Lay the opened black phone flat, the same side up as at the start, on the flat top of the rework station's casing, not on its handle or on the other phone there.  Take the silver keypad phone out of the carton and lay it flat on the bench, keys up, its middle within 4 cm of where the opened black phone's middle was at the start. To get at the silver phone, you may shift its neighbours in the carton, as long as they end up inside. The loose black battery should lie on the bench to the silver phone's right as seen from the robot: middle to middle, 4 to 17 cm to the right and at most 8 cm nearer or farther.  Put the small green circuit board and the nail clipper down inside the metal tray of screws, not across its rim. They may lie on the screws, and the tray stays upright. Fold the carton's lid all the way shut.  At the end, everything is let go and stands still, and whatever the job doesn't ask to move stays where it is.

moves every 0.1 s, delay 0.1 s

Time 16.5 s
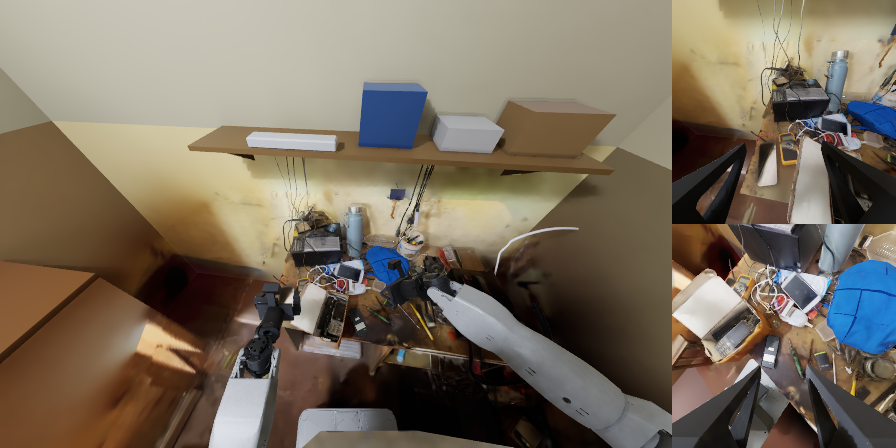C544 R548670333453581534579523556053e641624230 L457652327502534594600501498090e460645169 E500544

R601605518499474490500e553388582 L500498500
R605614521509473489500e544403570
R607622523517472488500e535420559 L500498500
R602621526518474488500e523436553
R594618529517476488500e512453549 L500498500
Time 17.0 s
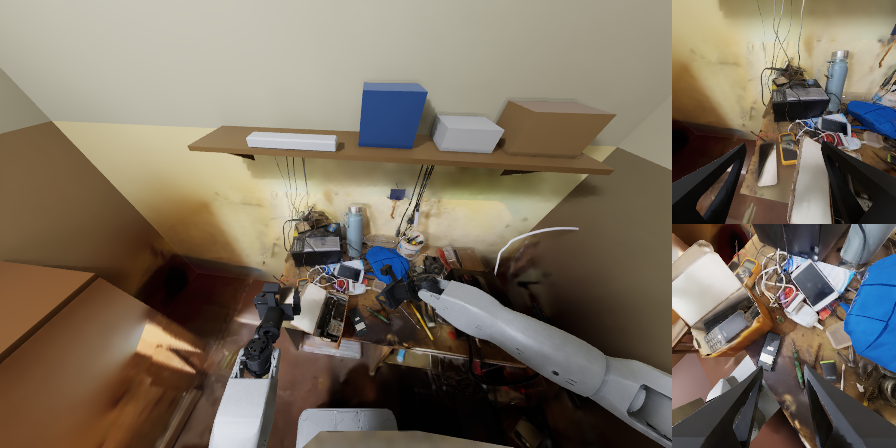C544 R546682335449581528571523566049e647614243 L457652328502534594600501498090e460645169 E500544

R586604527515479489500e505464542 L500498500
R575587525513482490500e500473535 L500498500
R562560521510486492500e500480527 L500498500
R544534517507491494500e499485519 L500498500
R523509515504497497500 L500498500
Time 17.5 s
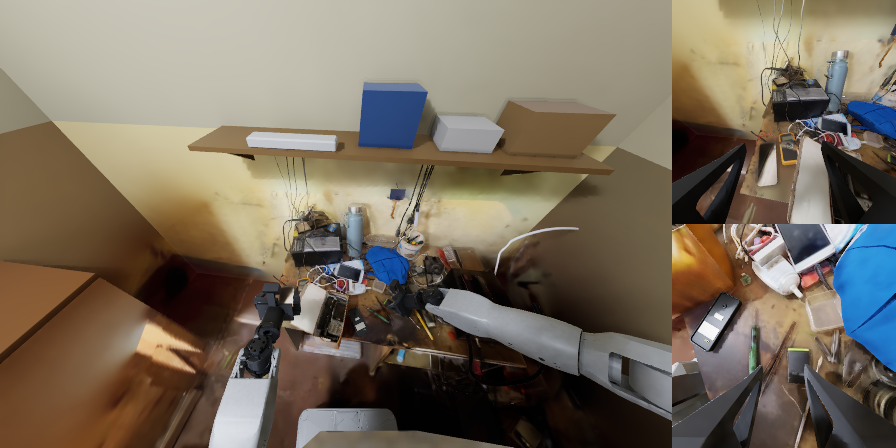C544 R566712339451583528560508579049e648606253 L457652328502534594600501498090e460645169 E500544

R502492512 L500498500
R494492504
R495497499 L500498501
R498498499
R499498499 L500498500
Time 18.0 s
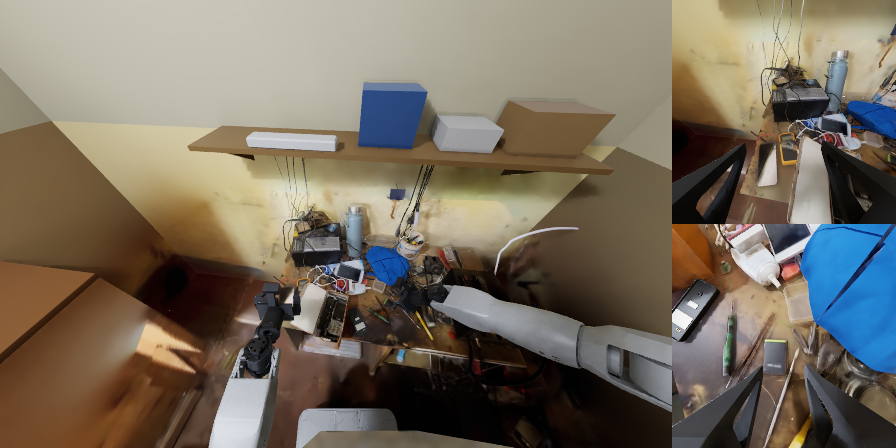C544 R570712343453583531560504580049e649604255 L457652328502534594600501498090e460645169 E500544

R499498500 L500498500
R499498500
L500498500
hold
R500498500
R500498500 L500498500
L500498500
L500498500
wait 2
L500498500
R500498500 L500498500
L500498500
L500498500
hold
L500498500
R500498500 L500498500
R499501500 L500498500
R497503499
R496502499
R496503498 L500498500
R498505500500501500500 L500498500
R498505500 L500498500
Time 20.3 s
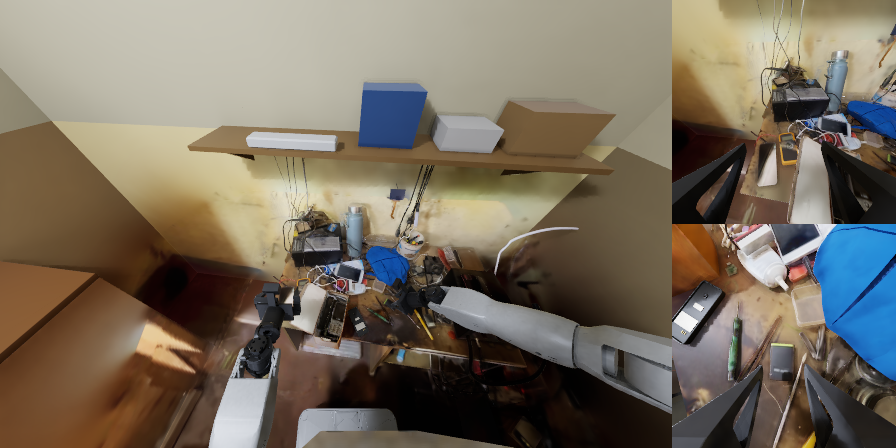C544 R568713343451582530559505581049e648605256 L457652328502534594600501498090e460645169 E500544

R497506499 L500498500
R496505499500501500500 L500498500
R497505500 L500498500
R496505499500502500500 L500498500
R496505500
